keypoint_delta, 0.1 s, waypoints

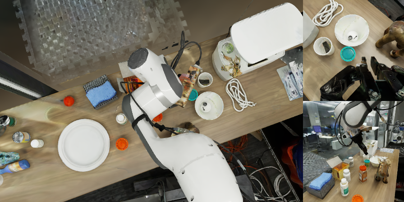R 120 982 166, 46 87 -18, -42 4 -90, 11. Camera 1138, 0 99 16, 100 0 0

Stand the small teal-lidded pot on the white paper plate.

R512533523519499543478500454
